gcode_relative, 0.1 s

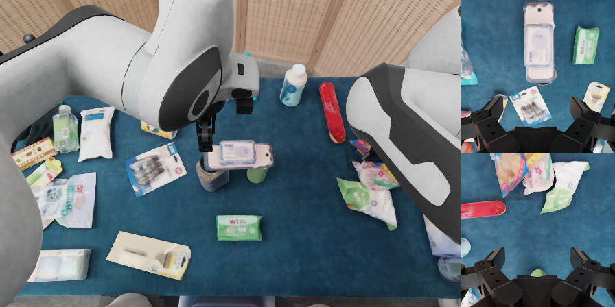R 430 -291 272, 0 0 -100, -100 -4 0, 85. L 417 58 316, -1 4 -100, -100 -9 0, 85. Camera 146 -6 839, 38 2 -92, 5 -100 0

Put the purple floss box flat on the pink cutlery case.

M2
